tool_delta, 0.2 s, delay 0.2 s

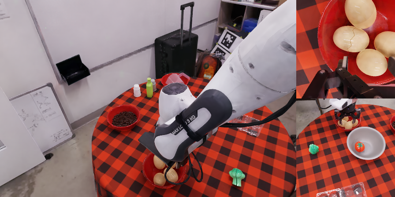R 53 658 444, 0 100 0, -67 0 74, 63. Camera 718, -3 62 78, 100 5 0

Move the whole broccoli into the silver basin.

R487485450500500499515
